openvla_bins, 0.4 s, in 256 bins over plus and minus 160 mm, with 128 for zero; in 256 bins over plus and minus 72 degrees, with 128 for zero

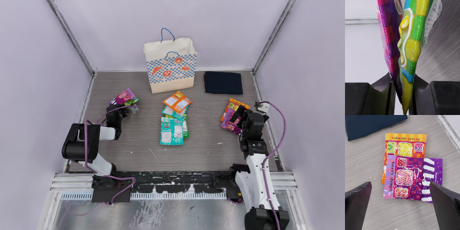R 356 9 890, 29 -58 76, 92 38 -6, 85. L -346 -50 1048, -14 -61 78, 27 73 62, 15. Camera 972, -2 -50 -87

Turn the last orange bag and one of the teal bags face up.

102 119 142 123 108 127 245 108 127 158 126 125 132 0
